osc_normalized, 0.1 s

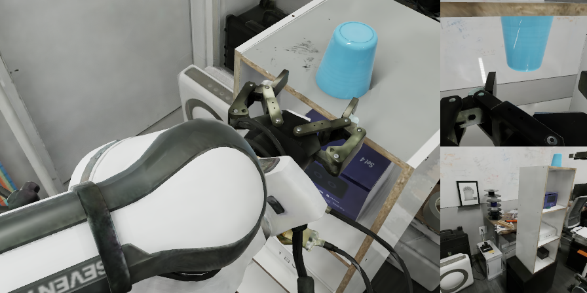R 559 -144 358, 97 25 0, -25 97 -1, 88. Camera 197 -353 745, 43 46 -78, 73 -68 0

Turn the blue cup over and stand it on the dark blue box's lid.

[0.017, 0.003, 0.001, 0.000, 0.000, 0.000, -0.99]
